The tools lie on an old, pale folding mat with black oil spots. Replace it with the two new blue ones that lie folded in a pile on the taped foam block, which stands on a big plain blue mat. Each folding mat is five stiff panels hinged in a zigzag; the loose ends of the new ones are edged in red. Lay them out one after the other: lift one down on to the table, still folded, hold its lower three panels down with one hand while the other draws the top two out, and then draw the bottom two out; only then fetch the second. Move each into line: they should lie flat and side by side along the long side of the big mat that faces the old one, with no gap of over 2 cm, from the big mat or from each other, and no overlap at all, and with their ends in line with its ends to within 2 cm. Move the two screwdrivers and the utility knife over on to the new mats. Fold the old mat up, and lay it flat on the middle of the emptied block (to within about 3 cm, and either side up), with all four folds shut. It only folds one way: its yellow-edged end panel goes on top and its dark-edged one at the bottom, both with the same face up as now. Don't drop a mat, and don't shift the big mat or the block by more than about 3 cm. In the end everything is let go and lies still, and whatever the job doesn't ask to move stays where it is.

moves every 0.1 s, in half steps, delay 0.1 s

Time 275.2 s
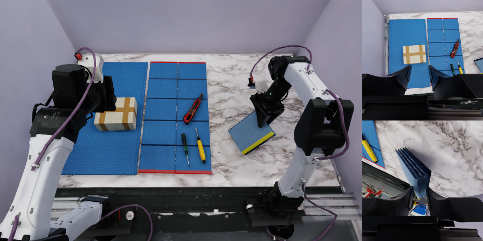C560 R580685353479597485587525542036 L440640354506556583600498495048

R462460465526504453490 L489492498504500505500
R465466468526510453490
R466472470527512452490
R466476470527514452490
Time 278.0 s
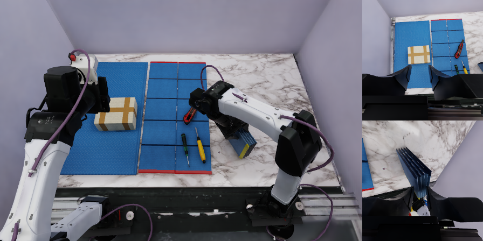C560 R557678340553582520574443536035 L437639353503554584600501495048

R504498499
hold
hold
hold
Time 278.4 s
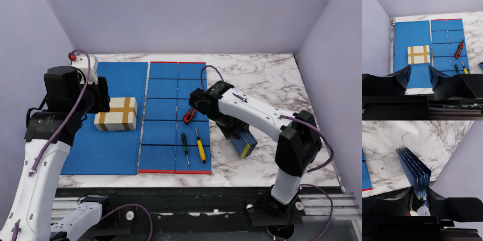C560 R557677340554582520573442536035 L437639353503554584600501495048

hold
R500504500496500506490
R499506498495500510490
R497508499494500513490
R495510498493500517490
R495510498495502517514
R495508498496502514509
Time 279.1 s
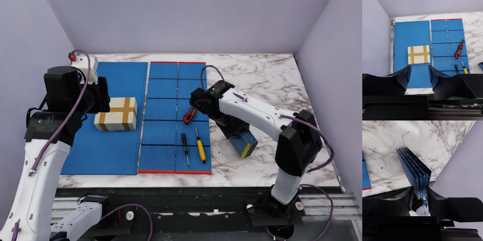C560 R558678340554582519573443538035 L437639354503554584600501495048

R492506496498502513509
R490506497499502515500
R490506497499502515500
R491504499500502513500
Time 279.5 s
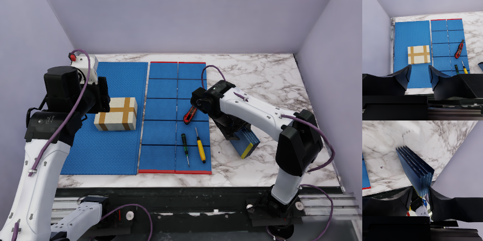C560 R558678340553583518574445539044 L437639354503554584600501495048

R492502501501502510500
R494502500
R497492499
R500482500
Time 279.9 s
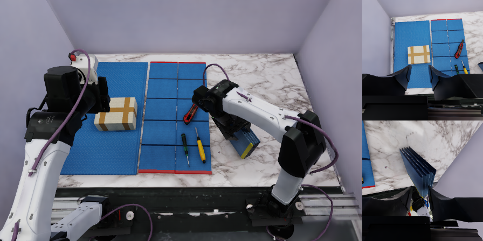C560 R557679340548586517577449539044 L437639354503554584600501495048

R502468499
R503454501
R506456500500500506517
R512464498498500513517
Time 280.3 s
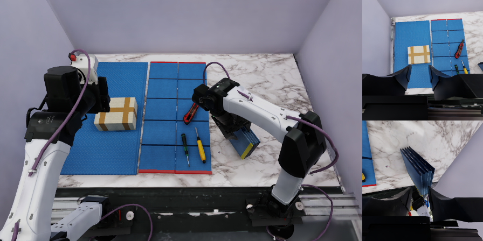C560 R556677340547586518578450538046 L437639354503554584600501495048

R519474493498500518530
R519482493497500520518
R511492494496498514513
R503500497496498508500
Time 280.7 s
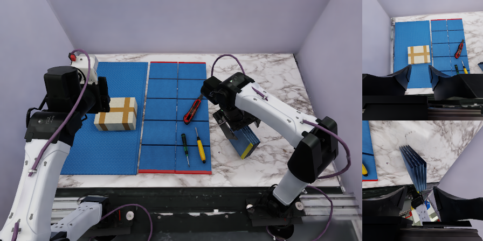C560 R559672339539590517583457537077 L437639354503554584600501495048

R496506499
R496506501
R498504501
hold
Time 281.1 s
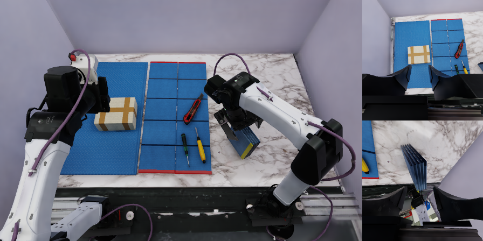C560 R559672339536592516584460538077 L437639354503554584600501495048

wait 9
R507512508499498498500
R513522512499496498500
R515532512
R515534512
R510528511502498499500
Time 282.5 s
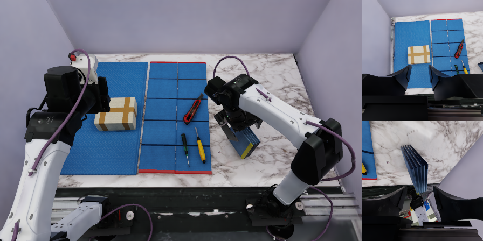C560 R560676339537592515582460540077 L437639354503554584600501495048

R506522511
R505520509
R505518507
R506518506
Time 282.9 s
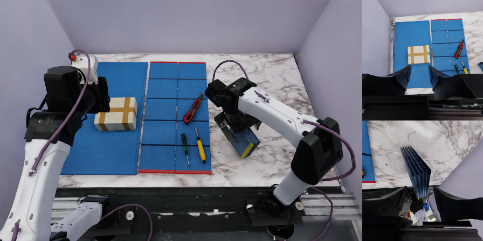C560 R560679340536592516582460541077 L437639354503554584600501495048

R506516506
R506510506
R506504506
R508502506
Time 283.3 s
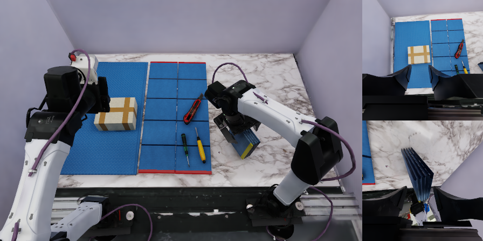C560 R560681340536592516582461541077 L437639354503554584600501495048

R508502504
R510502503
R507500502
R504500501
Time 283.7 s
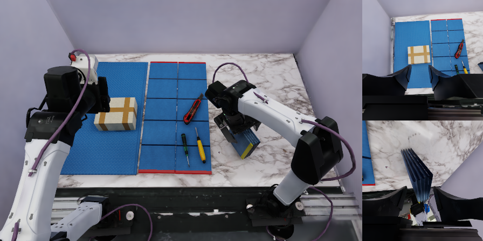C560 R561681341536592516582460540077 L437639354503554584600501495048

hold
hold
hold
R500498500500500500460
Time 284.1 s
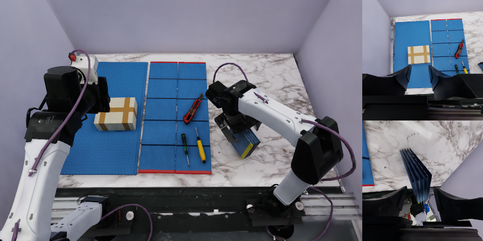C560 R561681341537592517582460540077 L437639354503554584600501495048

R500498500500500500460
R500498500500500500460
R499500498500500500460
R499500498500500500460
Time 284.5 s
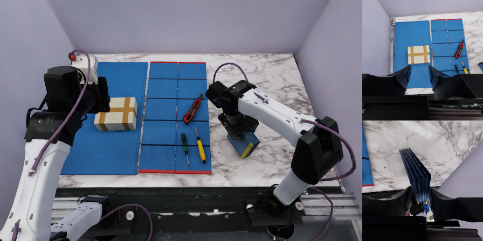C560 R561681341537591517582459540048 L437639354503554584600501495048

R499500498500500500460
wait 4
R502472499494500513490
R505446502488500526490
R501424504484502540490
R493408505483504547490
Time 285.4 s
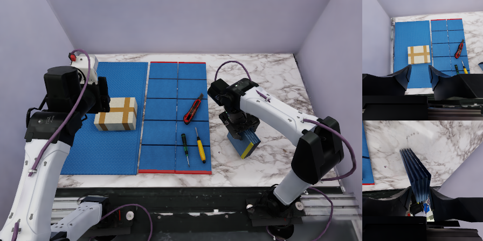C560 R562680342533593514584464540048 L437639354503554584600501495048

R475414496484506550490
R459424487484508550490
R444440486484516550490
R434450487484522550490
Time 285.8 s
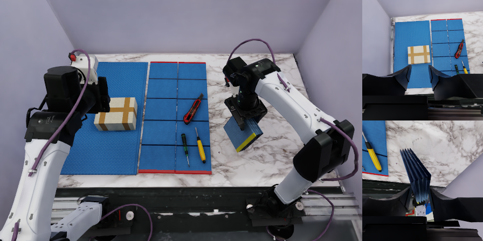C560 R560667344511599508592487536048 L437639354503554584600501495048

R425458493482528551490
R420464497482532551490
R419462499482534551490
R417458500485536552490
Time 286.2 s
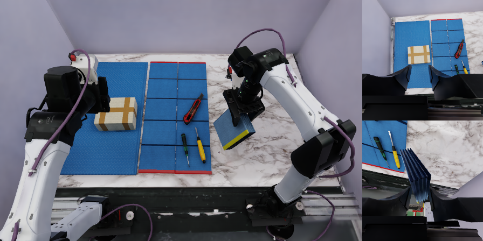C560 R552663344494600504596504526048 L437639354503554584600501495048

R416454502485536554490
R413454506487536553490
R410456511490536556490
R407458518495534559490
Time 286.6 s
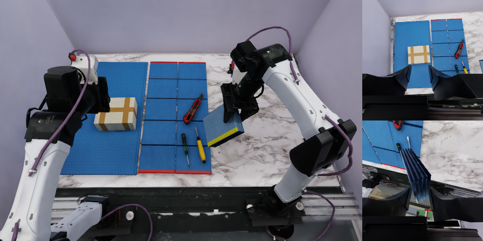C560 R544659344476597500597524509048 L437639354503554584600501495048

R404462523502534561490
R404464523508532563490
R404458523513530566490
R400448529520528567490
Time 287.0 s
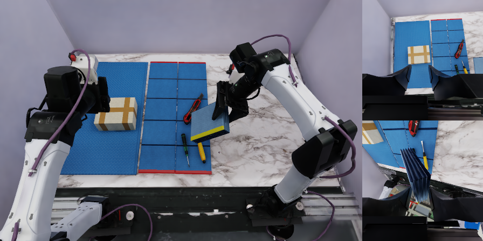C560 R534660345459591502591541492047 L437639354503554584600501495048

R395444533525526570490
R394444536527524569490
R391442534527522571490
R393434538529522570490
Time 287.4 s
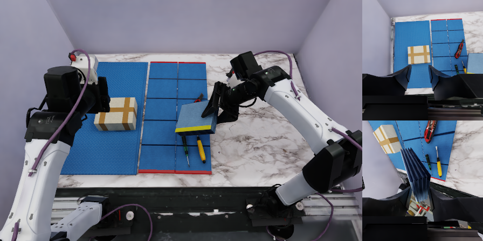C560 R524661347443581515579559482047 L437639354503554584600501495048

R394428542532524571490
R396422541534524571490
R417418536530516559490
R426412537531514557490
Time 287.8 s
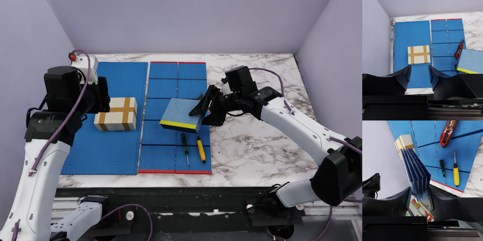C560 R512664349429564529560576476047 L437639354503554584600501495048

R435410538532514554490
R437418533531514551490
R449420523528510543490
R452414521527508541490
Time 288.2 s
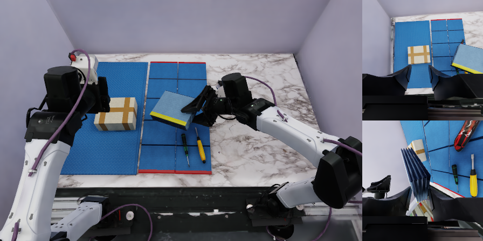C560 R506663352424554537548584475047 L437639354503554584600501495048

R459416523528506537490
R462422520525506536490
R463426515525504534490
R464432513525504534490
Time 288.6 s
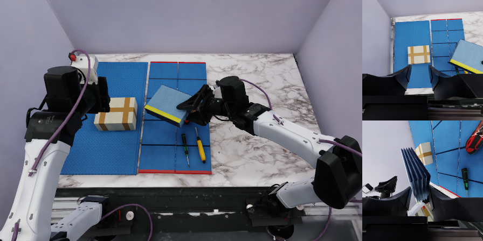C560 R502661354422546543539589477047 L437639354503554584600501495048

R464434513522504532490
R466436512521504531490
R472438512520502527490
R478442510519500523490
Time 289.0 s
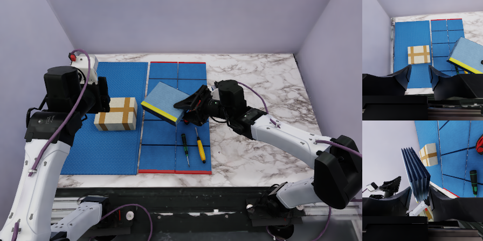C560 R499659354421539547532592479047 L437639354503554584600501495048

R482448509517498519490
R483452506516496515490
R483454506514496516490
R484456503514496514490
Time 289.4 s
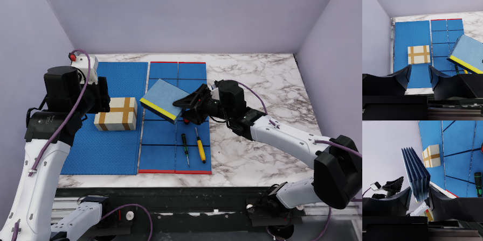C560 R499657355420535549529594480046 L437639354503554584600501495048

R487462505513496512490
R491468503510496509490
R492476503506496506490
R496484501504498505490
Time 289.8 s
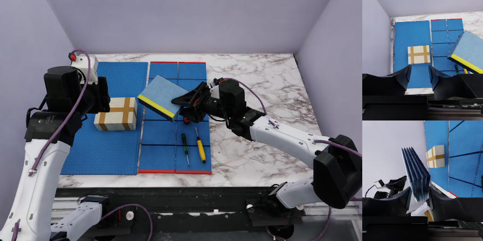C560 R497654356419530550525595484046 L437639354503554584600501495048

R498488501
R499490503
R499492503
R501494502
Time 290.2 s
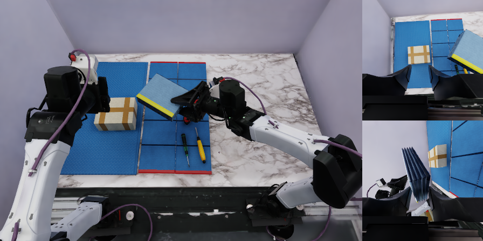C560 R497653356418528549524596486046 L437639354503554584600501495048

R501496502
hold
hold
hold
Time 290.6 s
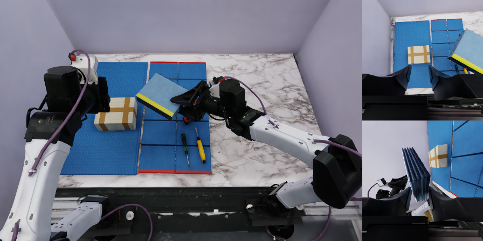C560 R497652356417527549523596486046 L437639354503554584600501495048

R473510508
R445518513500498500490
R429524517
R420528520502498499490
R421524524
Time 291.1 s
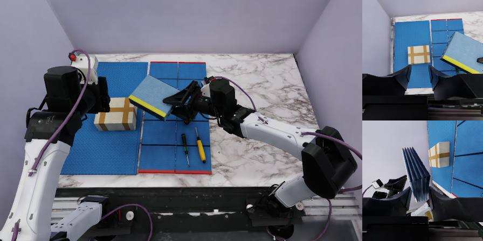C560 R489656356416529546525596486046 L437639354503554584600501495048

R429512527506504504490
R425510529506504506490
R425514529504502505490
R428512530506504504490
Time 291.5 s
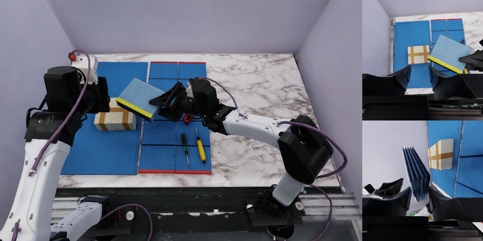C560 R476660359415528544525596486046 L437639354503554584600501495048

R425516527506502504490
R424518525504502505490
R428516524504502505490
R426520524
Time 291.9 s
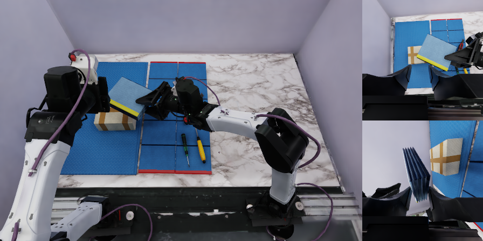C560 R464663363414527543524596488046 L437639354503554584600501495048

R426522524
R434518523503504503490
R438530522
R445544519502502499490
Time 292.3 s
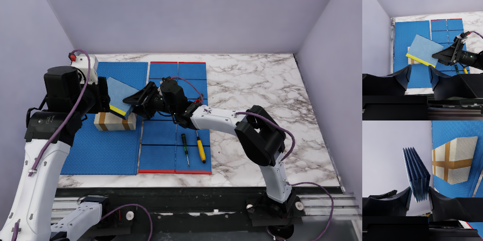C560 R452667365413525542522597489046 L437639354503554584600501496048

R464536517
R477544512499504496490
R488544508498504494490
R490530508501504496490
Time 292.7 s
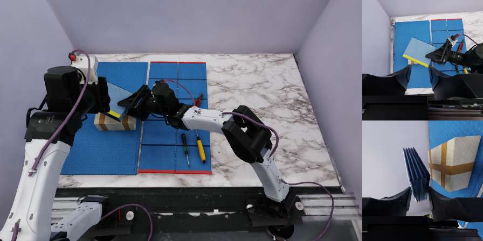C560 R446674367413527541524596488045 L437639354503554584600501496048

R492534507499504492490
R495536504496504489490
R497536503495504487490
R499534503495504487490
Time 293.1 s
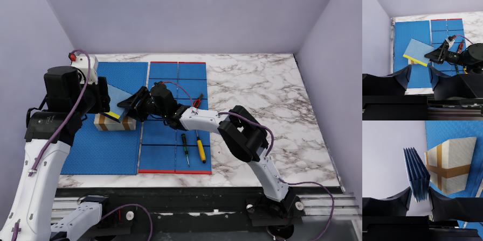C560 R445677368414528541525596487045 L437639354503554584600501496048

R501540502495504487490
R503542501495504485490
R502544499497504484490
R502544499496502482490
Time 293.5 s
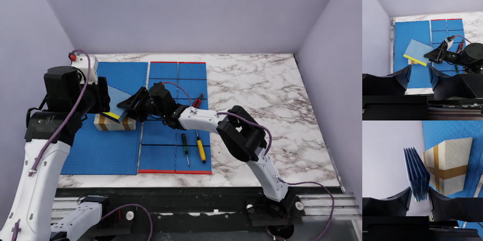C560 R444680369415531541528595485045 L437639354503554584600501496048

R502542499497502484490
R502538499497502484490
R504534499497502486490
R504528499498502488490
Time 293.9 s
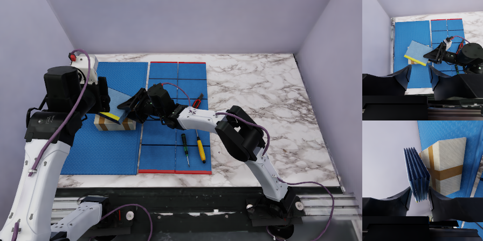C560 R444683369416536541531593483045 L437639354503554584600501496048

R504524499500502489490
R504522499501502491490
R504522499501502491490
R504520499502502493490
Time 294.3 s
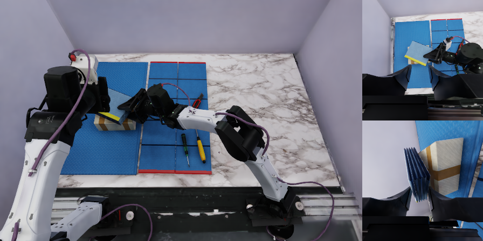C560 R444683369417537541532593482045 L437639354503554584600501496048

R504516499
R502512499
R502508499
R502506499
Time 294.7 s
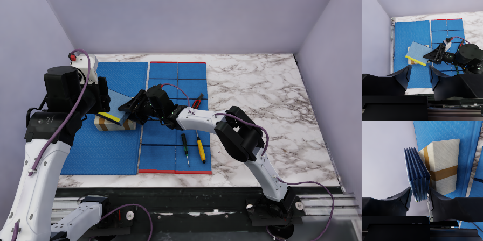C560 R444685369418538542535592483045 L437639354503554584600501496048

R501504497
R501504497
R501504497
R501504497
R502506499
R501506497
R503506497
R504506499
R498504501491500486490
R492502503485500476490
R492500503487498475490
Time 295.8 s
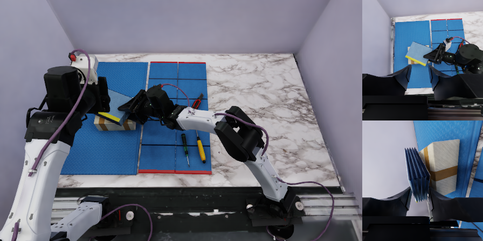C560 R444684369418539542535592483045 L437639354503554584600501496048

R492506503485500469516
R497512499483500466516
R496516501481500464527
R499520498480500462514
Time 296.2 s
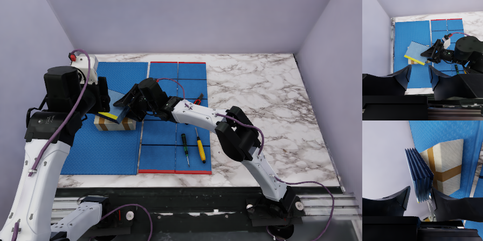C560 R441682370422549539544587478060 L437639354503554584600501496048

R505526496482500466514
R509528495485500469506
R514526491488500477500
R516522492491500482500
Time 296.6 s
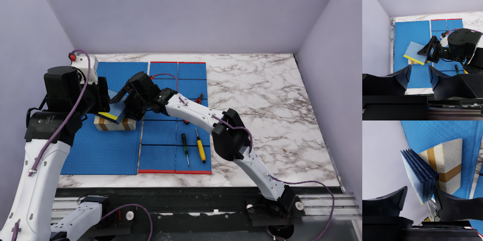C560 R439683371428560536553580473075 L437639354503554584600501496048

R514512493493500487500
R509502497497500492500
R506500500
R504498501
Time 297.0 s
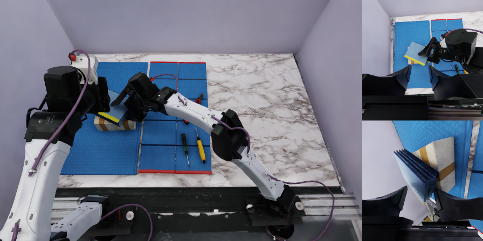C560 R440685370432565534558576470076 L437639354503554584600501496048

hold
hold
hold
hold
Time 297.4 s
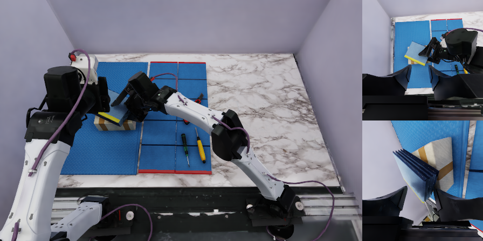C560 R441685370433566533559575470076 L437639354503554584600501496048

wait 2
R508492497
R516488492
R526482489
R533476484
R543470476
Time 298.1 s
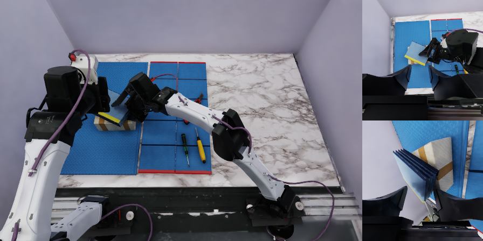C560 R442685369432565534558576471076 L437639354503554584600501496048

R548462472
R561448468
R569434467
R580424469503500503500
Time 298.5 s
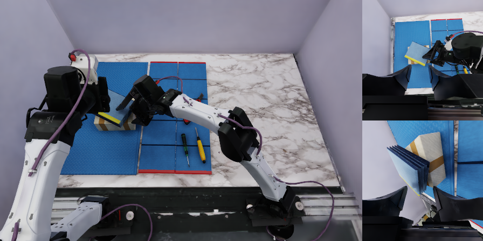C560 R448685364435569532562573469076 L437639354503554584600501496048

R585410476506498506500
R569414486507498508500
R576432492506494504492
R583454494501490497492
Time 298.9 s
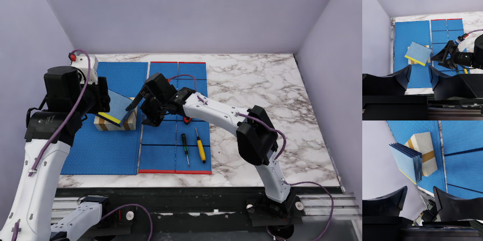C560 R460676361435569533562573470074 L437639354503554584600501496048

R583476489497488492493
R594488496495484485486
R599496497493480481486
R604504495492478477490
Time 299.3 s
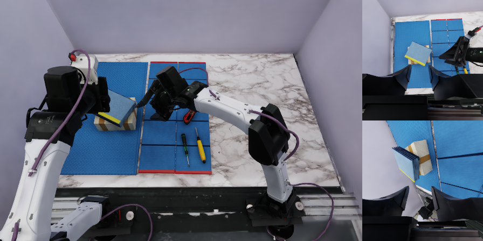C560 R469675363438572531566570472060 L437639354503554584600501496048

R609504495491476476485
R607496496491476476486
R605490497492474477490
R576486492495478485500
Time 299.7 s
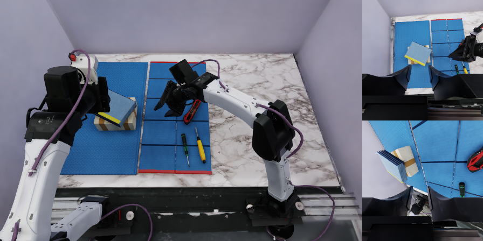C560 R484679366445581523577559475042 L437639354503554584600501496048

R580500491491478482487
R583512489488478479487
R594516494487476475490
R577520496486482479500
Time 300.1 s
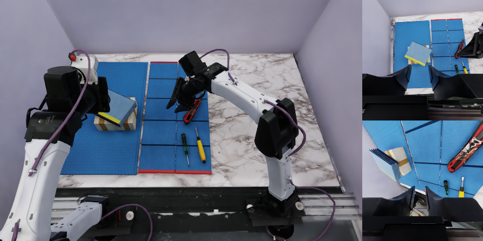C560 R494677369451585519583553483029 L437639354503554584600501496048

R583532494483480476486
R585536489482480474486
R597534491482476473490
R581526490484484478500
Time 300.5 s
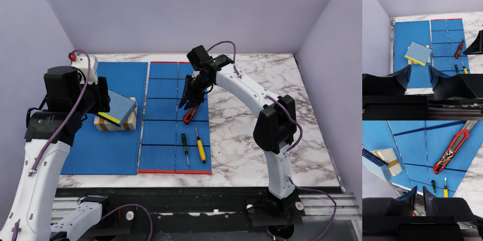C560 R505680372458590513589543488016 L437639354503554584600501496048

R585530493486484478491
R586536491485482476491
R578534491486482478494
R576546494486486478496
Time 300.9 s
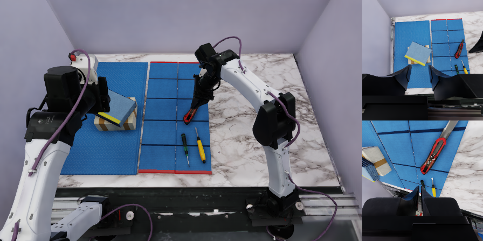C560 R516684374467594507594534495003 L437639354503554584600501496048

R571554492486488479500
R552542486488490483500
R536550483488494489500
R526556478487496492500
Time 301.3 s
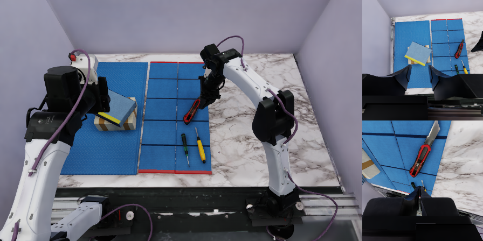C560 R523688376472596505596528499000 L437639354503554584600501496048

R522562477487498494500
R518548485490500495500
R516542490492502496500
R514538491493502498500
